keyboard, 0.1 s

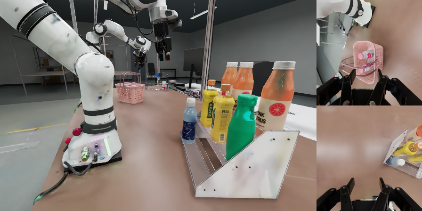R 33 -17 768, 15 99 6, 41 0 -91, 68. L -225 45 1527, -32 81 -49, 45 59 67, 60. Camera 377, 0 29 96, 100 0 0

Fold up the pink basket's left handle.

R> x1 L> d1 r6 w2 i1 l1
